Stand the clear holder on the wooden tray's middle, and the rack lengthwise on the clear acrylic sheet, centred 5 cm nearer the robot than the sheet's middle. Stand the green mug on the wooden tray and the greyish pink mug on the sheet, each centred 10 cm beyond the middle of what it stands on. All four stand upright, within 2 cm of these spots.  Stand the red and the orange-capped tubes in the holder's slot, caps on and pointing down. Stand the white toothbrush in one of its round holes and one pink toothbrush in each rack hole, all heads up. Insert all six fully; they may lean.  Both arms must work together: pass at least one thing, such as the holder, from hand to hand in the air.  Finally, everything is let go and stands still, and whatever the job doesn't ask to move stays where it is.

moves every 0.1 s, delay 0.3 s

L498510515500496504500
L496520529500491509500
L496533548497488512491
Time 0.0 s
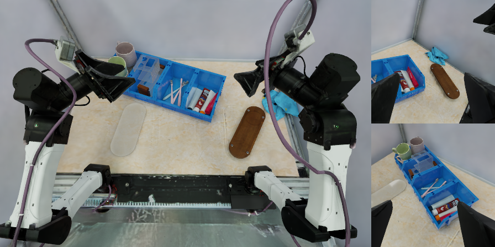C561 R543602348440506580580505560086 L462604345581484557551470419085

L497543561494486514491
L497548568492485516487
L497548568493485517492
L496544566494485517489
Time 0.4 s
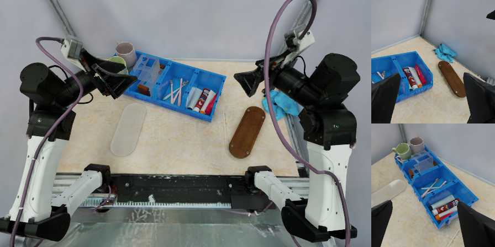C561 R543602348440506580580505560086 L461610353579490561557472422081

L495536563496485517493
L495530562498485517489
L496523561500486517493
L496524562499487517489
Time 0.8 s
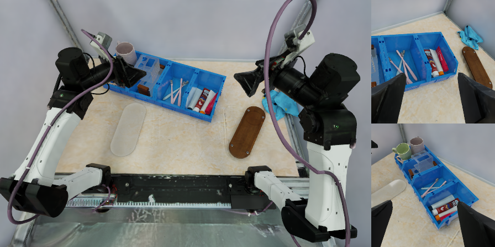C561 R543602348440506580580505560086 L463630374571514570570470435067

L496526563498487517493
L496528563497487517489
L497529562496487517493
L498528562496487516489
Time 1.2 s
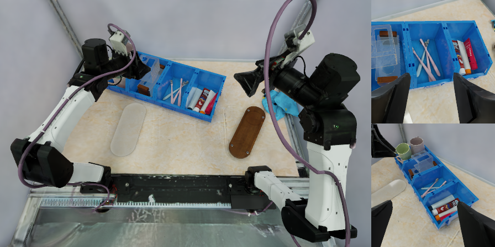C561 R543602348440506580580505560086 L463643390559529575580477445057

L498528562496488516493
L500529560496489515489
L502531559496490515493
L503524549498493512493
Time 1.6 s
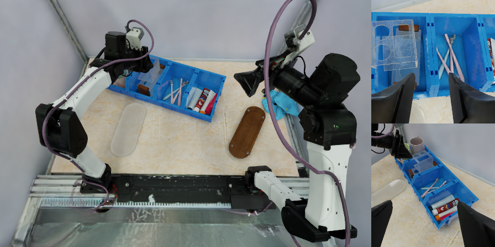C561 R543602348440506580580505560086 L463660412543548577590487458042

L505518540499495509500
L502504523501497505500
L502490513504498503500
L502482506505499501500
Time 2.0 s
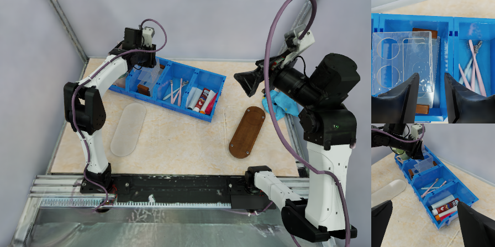C561 R543602348440506580580505560086 L465674429529559575594496467033

L503480505506500501500
L504480505506501500500
L504479506506501500500
L504480505505501500500
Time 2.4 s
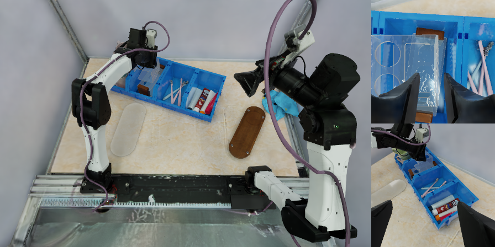C561 R543602348440506580580505560086 L464679432525563574595498469032

L503483504505500500500
L501491502
L499498499
L499498500
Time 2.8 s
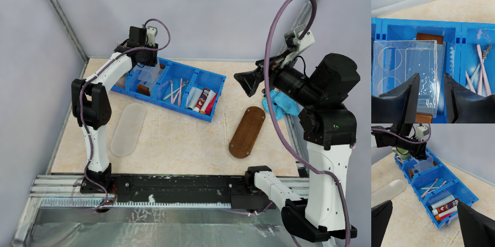C561 R543602348440506580580505560086 L465675433526560576595500468032

hold
hold
hold
hold
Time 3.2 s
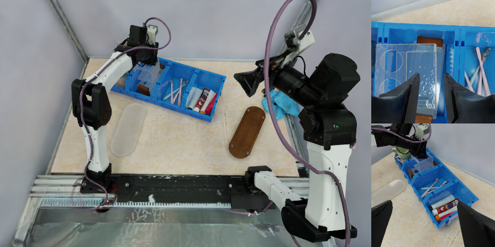C561 R543602348440506580580505560086 L465674433525559577595500469032

L502508505502500499500
L504517510504500498500
L504525511503500499500
L504530511
L504534510500500500500
L503542508497500501500
L502542505495500501500
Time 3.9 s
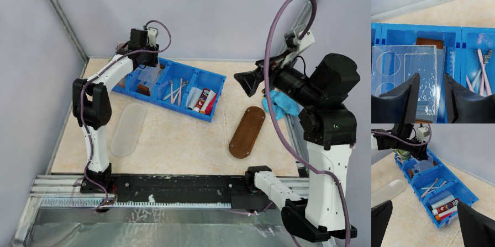C561 R543602348440506580580505560086 L466677435526557578595500469032

L501537503494500501500
L501529502495500501500
L501523502496500501500
L501522502496500501469
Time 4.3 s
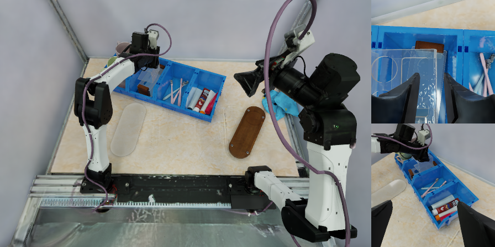C561 R543602348440506580580505560086 L466681436526555579595500469032

L501522502496500501469
L501520501496500501481
L500519500496500501490
L499519499496500501489
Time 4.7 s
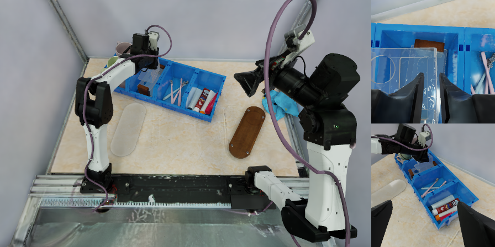C561 R543602348440506580580505560086 L467683437526556579595500469016

L499519497495500501489
L499519496495500501490
L498519495494500502490
L498519494494500502490
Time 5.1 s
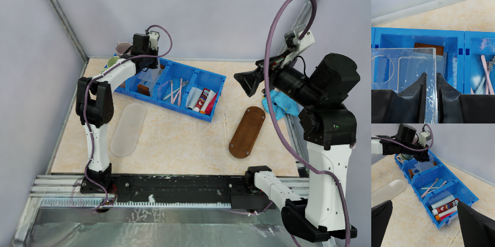C561 R543602348440506580580505560086 L467683438526554580595500469012

L498519494494500502490
L497510490491500502490
L496502487489500503490
L496491487489500503490
L496481485491500503490
L496472486493500502490
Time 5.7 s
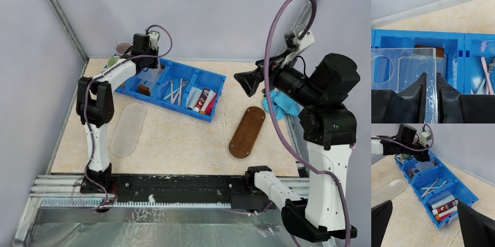C561 R543602348440506580580505560086 L467683439526554580595500469012

L497462489496500501490
L498454492
L498447493503501499490
L499446485505504498490
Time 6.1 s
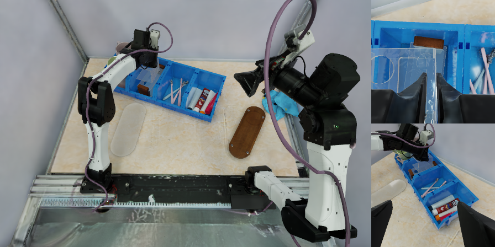C561 R543602348440506580580505560086 L467682436524563574595500468012

L500446478506507498490
L505448462507515498490
L511443448508521497490
L517441431508529496490
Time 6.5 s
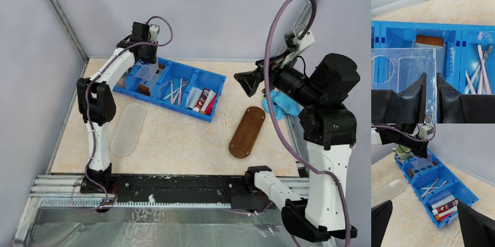C561 R543602348440506580580505560086 L466676435524565573595501468012

L523439424510534494490
L528446418510537494490
L530455415509539494490
L531465417509539494490
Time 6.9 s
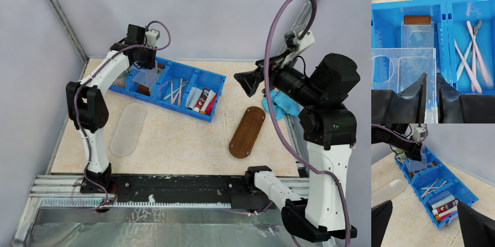C561 R543602348440506580580505560086 L466674423531568566590500457012

L530474418508539494490
L528485418508538494490
L527491419508537494490
L526499421508536493490
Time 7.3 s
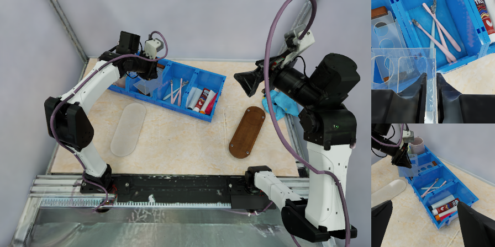C561 R543602348440506580580505560086 L472666398555565552569499428012

L526502425509535492490
L526509430509534492490
L526512434510533491490
L526515437510532490490
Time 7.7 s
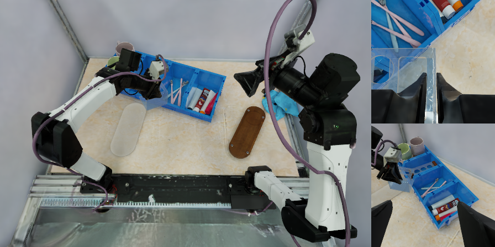C561 R543602348440506580580505560086 L477671377568565535547498412012

L526516439509531489490
L525517440508530490490
L525517441506529490490
L521512449505525490490
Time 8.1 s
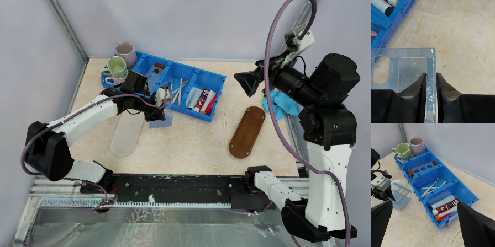C561 R543602348440506580580505560086 L482683356575565513520497402012

L517507456503521491490
L514494474503514490490
L512485487504509490490
L510481494504506490490
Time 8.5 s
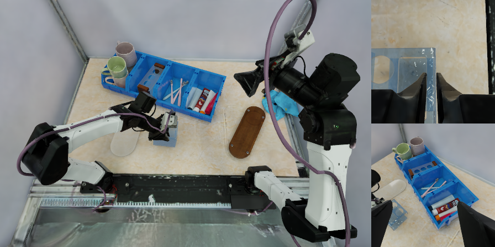C561 R543602348440506580580505560086 L487697336575565491492495400012

L508481495503505491490
L507482494502505491490
L507482493502505491490
L506484494502504492490
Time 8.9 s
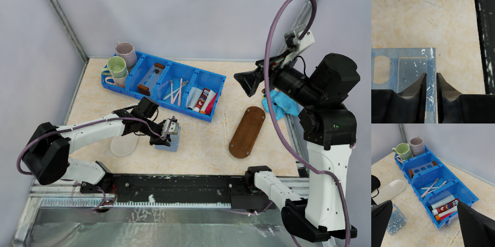C561 R543602348440506580580505560086 L488699332575564487486496401012

L504488495501503494490
L502495496500502497490
L501500498
L500503499
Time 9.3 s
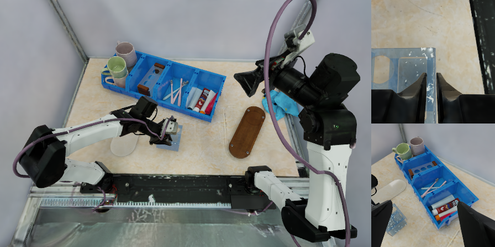C561 R543602348440506580580505560086 L489695332579560486483500401012

L500502500
L499503500
L499503501
L499502501
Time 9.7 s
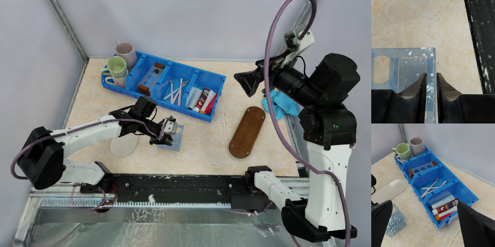C561 R543602348440506580580505560086 L490694331580558485482500402012

L499502501
L499502501
L499502501
L500502501
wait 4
L500506503501499499490
L501513505502499498490
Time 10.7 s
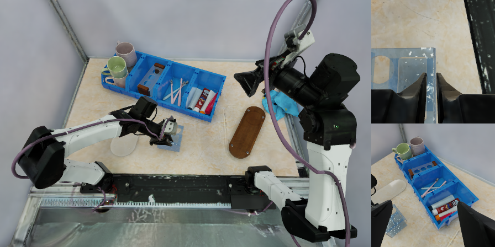C561 R543602348440506580580505560086 L490694331580558485481499402012

L501517505
L501516505
L501512504501500499490
L500510503
L500507503
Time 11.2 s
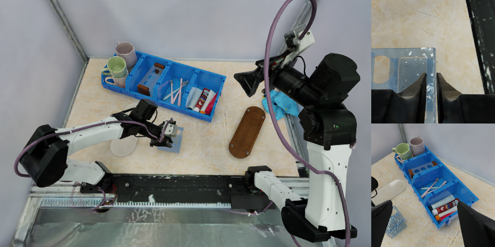C561 R543602348440506580580505560086 L490698330580558485481499402012

L499505501
L498504501
L497504500
R497517502498501494495 L497504500499499501520
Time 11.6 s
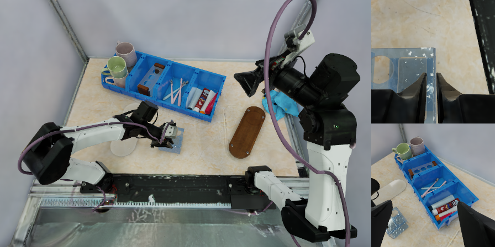C561 R543602348440506580580505560086 L490701331581557485481501402012

R495534505496502489495 L497504500499499501520
R479553499494496484489 L497504500498499501518
R469563494492492482493 L498503500
R462565489492488480488 L488491493495501504500
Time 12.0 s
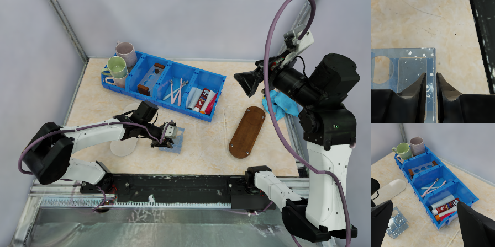C561 R543602348440506580580504560085 L491701331581557485481501402012

R461564489493487480492 L478478485492503507500
R461564491494487480487 L475458488494503505500
R459566492494487480492 L479438495498502501500
R457566493494486480488 L483434512502498498500
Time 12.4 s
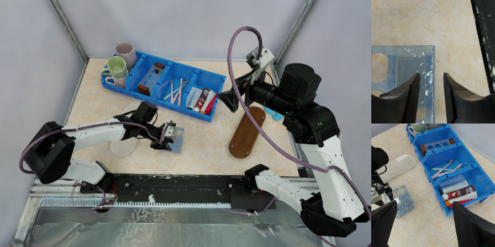C561 R530622344430525567569499573071 L489702330579559484481498402031

R455564493494485481492 L484439524504493499500
R454560494495485483487 L481462543502486503500
R453558493496484484492 L479479556500480506500
R452559491496483484488 L476495567498475509500
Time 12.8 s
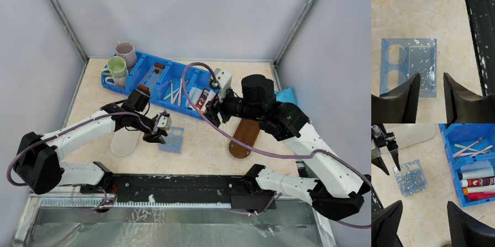C561 R516644339427547549554495584057 L484686334579559487484501401031

R452558490496483484492 L474502574497471511500
R454559489495484485488 L473500577498470511500
R455561489494484484492 L474495580500468510500
R463549490495487488491 L474493583502468510500
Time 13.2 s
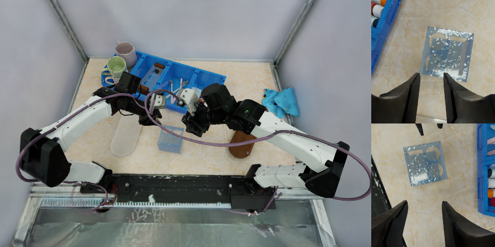C561 R502666336432567530537496593043 L478680352578562503502502400031

R469537493497490491500 L473493583502467510500
R476510498500493499500 L473493583502467511500
R480491502503496504500 L471493583502466511500
R484484503503497506500 L470492581502466511500
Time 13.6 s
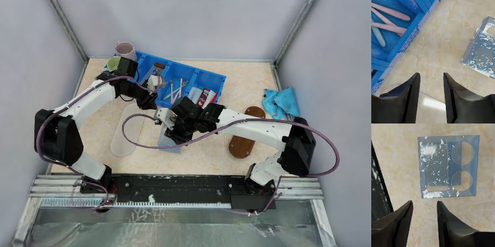C561 R492689331446583512523500597032 L471682375568570522529501404031

R486484502503497506500 L469492580502465511500
R488485502503497505500 L467493579502464511500
R488486501503497505500 L465496578501462511500
R489487501502498504500 L470507571501463511500
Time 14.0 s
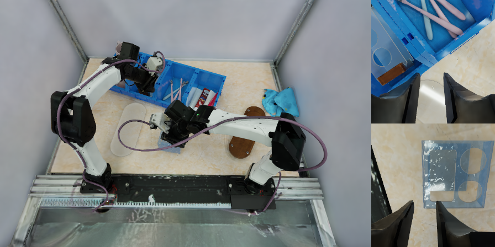C561 R489693331449585510520501598030 L465683400552575540555506416031

R493492500501499503500 L475517565501464510500
R497497499 L483524542500471510500
L489525525499477509500
L491511509499484506500
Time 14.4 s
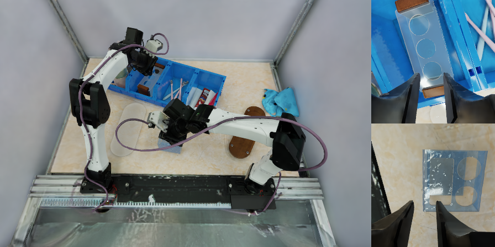C561 R487690332445583511519499598030 L460685425531578555576514437031

L497495505502490504500
L500484504504494502500
L501482504504495502500
L502483503504496501500
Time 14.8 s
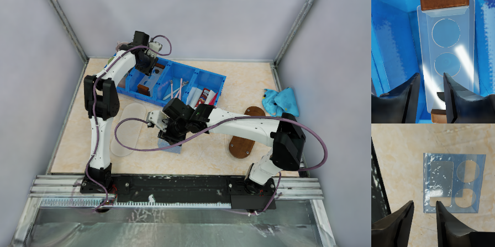C561 R486689332445582511518499598030 L456696433515582555585518451031

L502483503504496501500
L503487502503497501500
L501490501502498501500
L500492501
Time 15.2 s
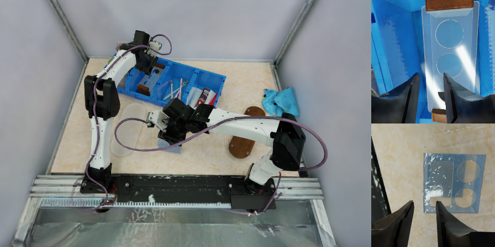C561 R486689332445582511518499598030 L455695433513581557586519453031

L498496500
L498499499
hold
hold
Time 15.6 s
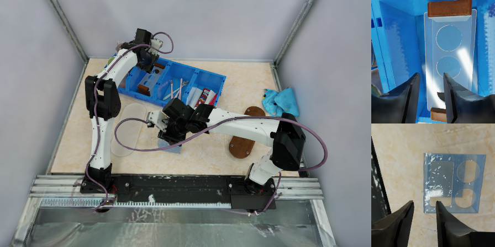C561 R486689332445582511518499598030 L456693434511580559587521455031

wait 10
R492511503501500502500 L498509504501499506500
R482520507502500504500 L497518508501498512500
R480528507502500503500 L497527511501498512500
R481533506 L501536513500499510500
R488535503499500499500 L499543512498499507500
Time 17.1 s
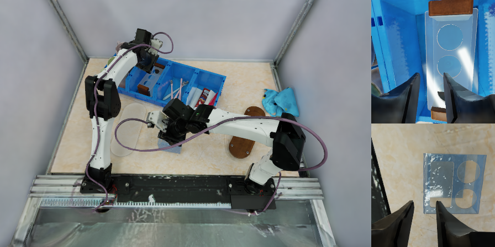C561 R485690332444582511518499598030 L456693434509580559587522456031

R495534501499501497500 L493545511497499505500
R497523501 L493534509498499504500
R498514501 L495524507500499503500
R497507502 L496521505
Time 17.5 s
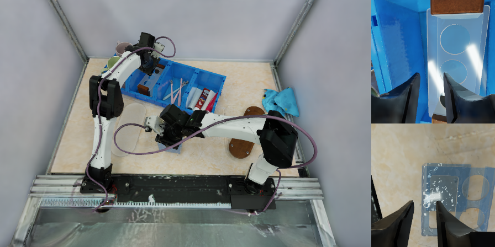C561 R482699332443582511517498599030 L455699435502581559586528457031

R498505503 L496521504499500503500
R499505503 L497518504499500503500
R500506502 L497516505
R500506502 L497516504
